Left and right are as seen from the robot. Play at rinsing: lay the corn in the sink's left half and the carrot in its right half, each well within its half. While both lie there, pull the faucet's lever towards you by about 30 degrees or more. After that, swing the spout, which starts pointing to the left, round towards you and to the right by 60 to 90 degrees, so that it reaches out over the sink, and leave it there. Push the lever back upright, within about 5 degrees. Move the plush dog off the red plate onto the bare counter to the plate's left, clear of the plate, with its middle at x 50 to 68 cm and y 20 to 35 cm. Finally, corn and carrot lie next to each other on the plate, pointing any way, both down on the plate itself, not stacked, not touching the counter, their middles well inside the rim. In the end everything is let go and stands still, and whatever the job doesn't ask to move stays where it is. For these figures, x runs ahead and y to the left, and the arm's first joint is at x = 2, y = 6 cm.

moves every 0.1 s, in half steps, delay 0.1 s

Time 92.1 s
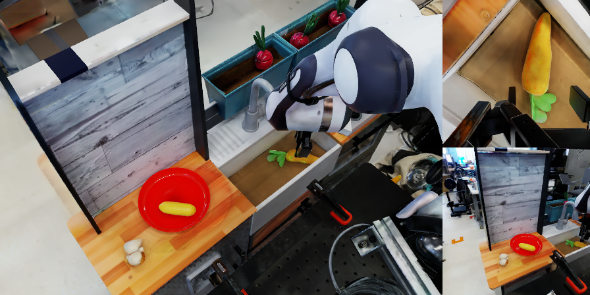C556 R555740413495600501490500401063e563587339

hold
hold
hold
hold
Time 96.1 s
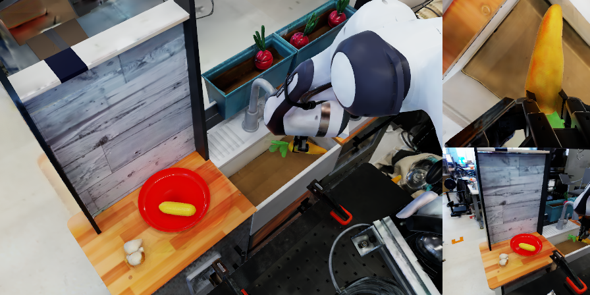C556 R554741414495600505488504401026e562588339

hold
R500506502
R499504504
R499504504
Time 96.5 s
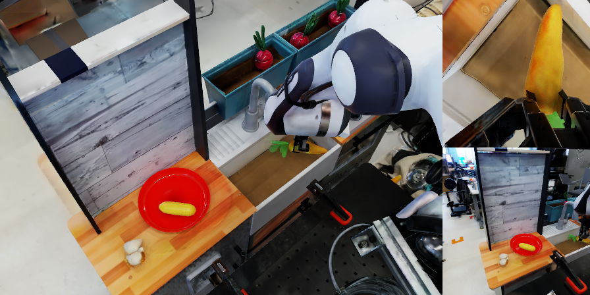C556 R554741414495600505488504401026e562586339

R499504504
R501504504
R501504504
R501504504
R503460513
R505414520
R518374511
R531344493
R550348448498498500490
R563360410498498501490
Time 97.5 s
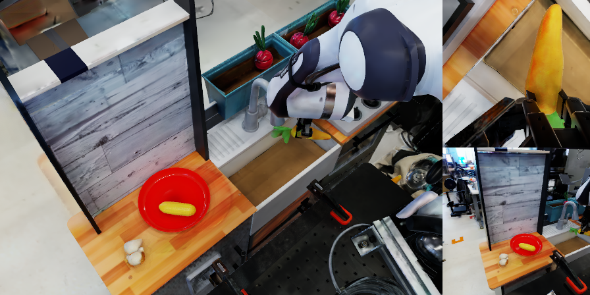C556 R555727418495600507488506401026e563577337

R553404410
R524430403499498504490
R491448403503496505490
R469454400505496505490
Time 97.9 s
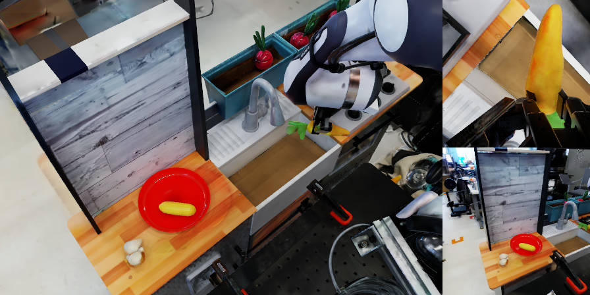C556 R562714409494600504489504401026e567561333

R451462404505496505490
R442464410505498503490
R436466416507498504490
R455470440505502503490
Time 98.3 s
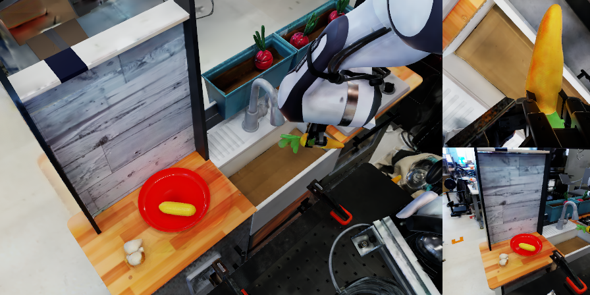C556 R554711396492600505493504400026e566554329

R447474446505504503490
R442476451505506503490
R430478450507506504490
R444482460506506501490
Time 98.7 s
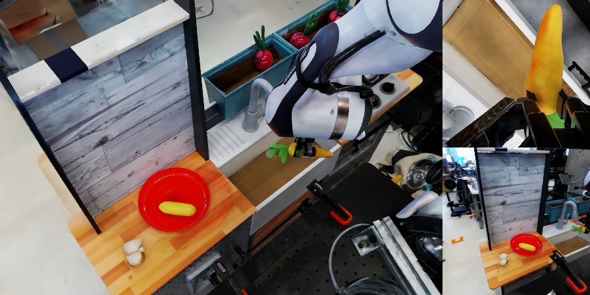C556 R545709388490599505495505400026e563550327

R439484464506506501490
R433484471505506503490
R420486472507506504490
R439486479505506503490
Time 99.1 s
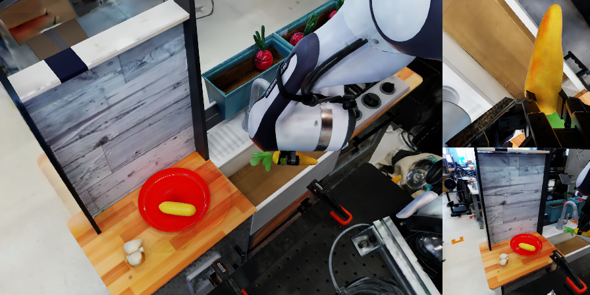C556 R536709383490599505496505400026e559550325

R435488480505506503490
R432490483505506503490
R419494484507508504490
R436494491507508504490
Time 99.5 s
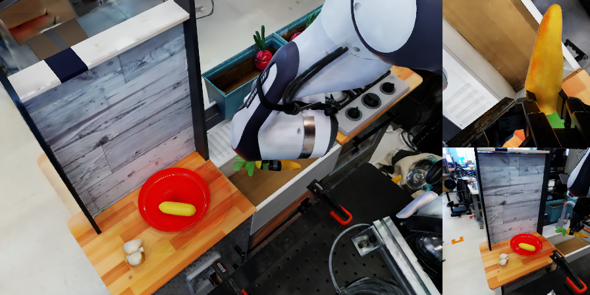C556 R526709380488599506498506400026e554550323

R428496491507508504490
R423500494505506503490
R413504493505506503490
R432506500505506503490
